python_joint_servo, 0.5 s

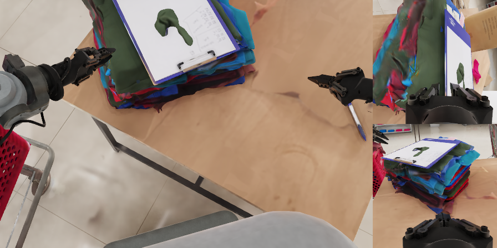R joints 94 -41 -111 92 24 -23 -69, 448 -443 188, 65 55 -53, 64 -77 -2, 0. L joints -5 -44 47 -88 -147 22 -22, 619 14 237, 48 -72 -50, 9 -53 84, 24. Camera 101 -29 1039, 35 -10 -93, -27 -96 0
right.servo_j([1.638, -0.709, -1.931, 1.609, 0.426, -0.399, -1.196])
right.gripper.move(0.000)
left.servo_j([-0.095, -0.771, 0.823, -1.532, -2.569, 0.387, -0.378])
left.gripper.move(0.024)

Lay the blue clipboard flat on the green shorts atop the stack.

left.servo_j([-0.094, -0.754, 0.822, -1.546, -2.573, 0.394, -0.388])
